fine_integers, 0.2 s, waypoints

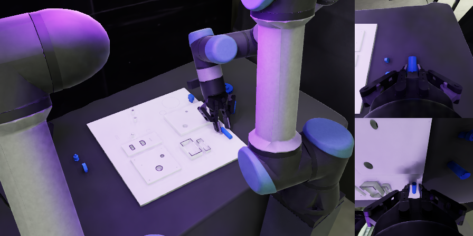R 334 -253 33, -48 6 -88, -14 -99 0, 27. L 526 267 74, -46 6 -88, 14 99 0, 26. Camera -272 427 835, 59 -48 -65, -63 -77 0
33409,-25333,3313,-30043,2098,7735,2708,52647,26676,7409,-1822,-26493,-425,2643

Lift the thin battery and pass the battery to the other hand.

33406,-25328,3260,-30041,2102,7764,2706,52573,26692,7297,-1830,-26475,-412,2669
